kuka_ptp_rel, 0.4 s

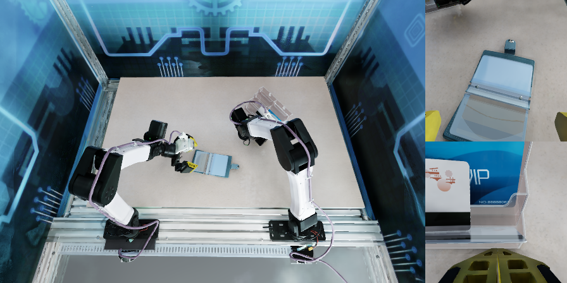R joints 27 123 76 -33 48 75, 421 -231 26, 44 -61 -66, -81 -59 1, 0. L joints -18 93 42 -5 54 50, 273 78 87, 6 -86 -51, -100 -8 1, 93. Camera -159 -6 953, 50 1 -87, 1 -100 -1

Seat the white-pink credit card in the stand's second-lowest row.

R: PTP_REL {A1 0.16, A2 0.00, A3 0.20, A4 -0.39, A5 0.01, A6 0.10}
L: GRIP(93.3)
